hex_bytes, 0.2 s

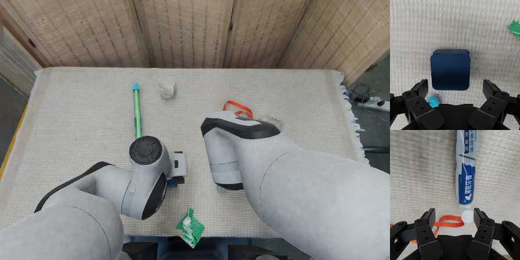R 115 754 250, -21 91 37, -97 -14 -21, 60. L -114 773 152, -3 100 1, 8 2 -100, 85. Camera 846, 0 92 40, 100 0 0

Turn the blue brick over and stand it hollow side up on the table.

7F07EE7B679081B8284A68057FE864806803800000
